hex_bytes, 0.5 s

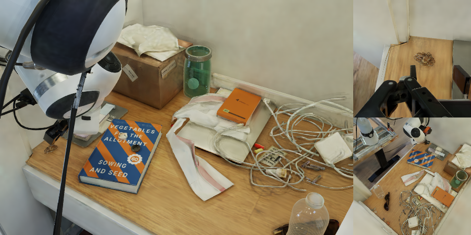R -326 596 678, -54 81 24, 40 0 92, 55. Camera 662, 0 62 78, 100 0 0

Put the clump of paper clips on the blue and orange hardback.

8097C79B4800800800626
